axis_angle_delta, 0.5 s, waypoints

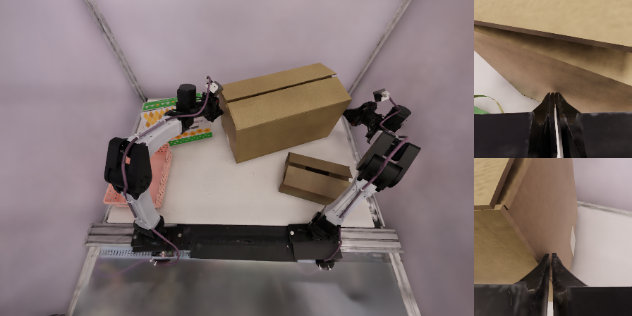R 479 -491 182, 87 48 -8, 46 -86 -21, 0. L 481 53 201, 60 -72 -35, -76 -64 0, 0. Camera -128 -5 838, 50 -1 -87, -2 -100 -1

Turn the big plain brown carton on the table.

right position: -5.9 0.0 0.8; rotation: -0.43 -0.24 -0.87 12.5
left position: 6.4 -3.5 0.3; rotation: -0.55 -0.47 -0.70 5.5
